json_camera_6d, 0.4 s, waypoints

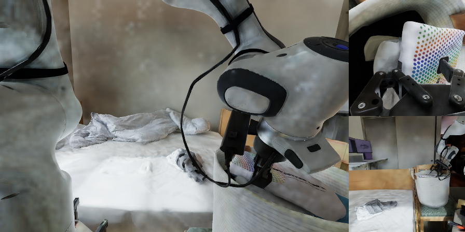R 237 159 414, 11 71 70, 49 -65 59, 71. Camera 552, 5 -98 -17
{"arm": {"position": [0.237, 0.159, 0.414], "rotation": [-0.868, -0.276, 0.413, 0.485, -0.649, 0.586], "gripper": 0.071}}

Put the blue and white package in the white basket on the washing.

{"arm": {"position": [0.241, 0.053, 0.373], "rotation": [-0.867, -0.267, 0.421, 0.485, -0.649, 0.587], "gripper": 0.070}}
